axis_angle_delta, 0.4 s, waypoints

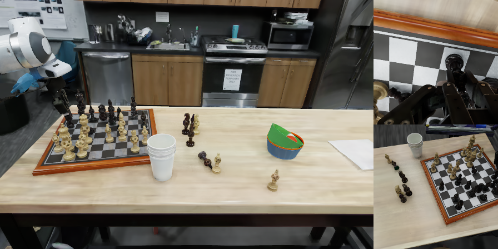R 601 123 67, 9 -14 -99, 84 55 0, 21. Camera -66 -458 481, 85 16 -49, 20 -98 3

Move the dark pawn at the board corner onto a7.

position: 1.8 1.1 1.5; rotation: -0.43 0.63 -0.64 0.1; gripper: 0.0
